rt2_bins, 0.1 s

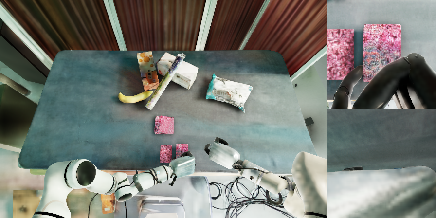R 361 -258 81, 40 -14 -91, 27 96 -3, 69, tips -24 83 138, -31 140 144, -30 81 87, -46 85 74, -65 86 72. L 322 -100 21, 42 -1 -91, -6 -100 -2, 54, tips 6 88 136, 19 133 146, 23 83 92, 38 90 76, 56 92 67. Camera 194 -30 854, 42 1 -91, -2 -100 -2

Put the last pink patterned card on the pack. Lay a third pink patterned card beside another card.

0 128 130 128 128 128 128 59 128 128 128 128 128 128 128 128 128 128 128 128 128 128 128 129 129 127 128 128 128 141 128 128 128 128 128 128 128 128 128 128 128 128 128 128 128
